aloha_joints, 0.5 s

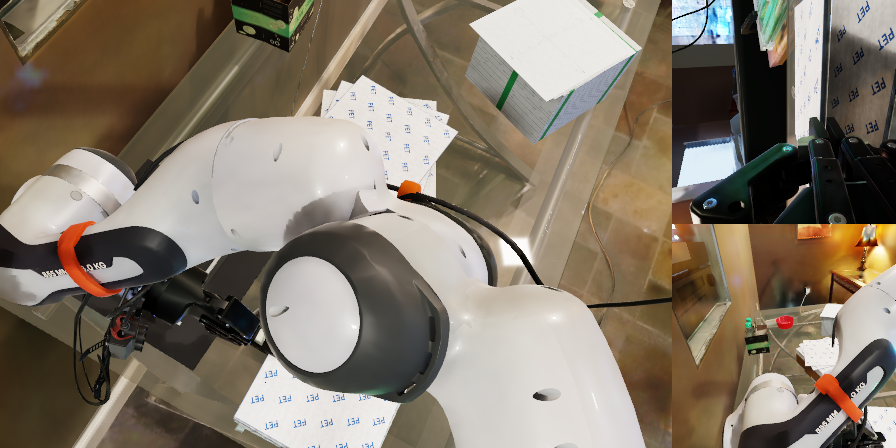R joints 14 69 45 -78 -43 51 101, 340 236 75, -46 -84 -28, 12 25 -96, 6. Camera 151 201 801, 45 -6 -89, -3 -100 6
[0.238, 1.211, 0.791, -1.357, -0.749, 0.898, 1.759, 0.07]

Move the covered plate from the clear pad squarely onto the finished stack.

[0.238, 1.208, 0.782, -1.368, -0.745, 0.905, 1.776, 0.00]
